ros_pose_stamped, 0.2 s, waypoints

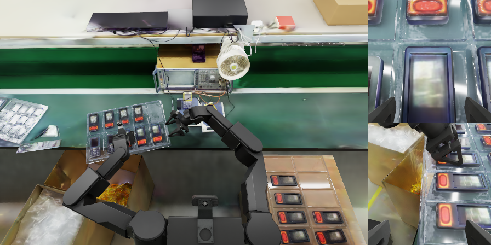R 487 164 900, -23 85 -48, 97 26 0, 70. L 502 413 794, 63 16 -76, 24 -97 0, 64. Camera -123 48 1860, 56 3 -83, 2 -100 -3
right_pose: {position: {x: 0.4875, y: 0.1640, z: 0.9004}, orientation: {x: -0.522, y: -0.683, z: -0.313, w: 0.404}}
right_gripper: {position: 0.0697}
left_pose: {position: {x: 0.5017, y: 0.4129, z: 0.7940}, orientation: {x: -0.932, y: -0.115, z: -0.341, w: 0.042}}
left_gripper: {position: 0.0642}

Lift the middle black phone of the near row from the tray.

right_pose: {position: {x: 0.4874, y: 0.1641, z: 0.9005}, orientation: {x: -0.527, y: -0.680, z: -0.308, w: 0.405}}
right_gripper: {position: 0.0702}
left_pose: {position: {x: 0.5006, y: 0.4110, z: 0.7839}, orientation: {x: -0.935, y: -0.112, z: -0.335, w: 0.039}}
left_gripper: {position: 0.0638}
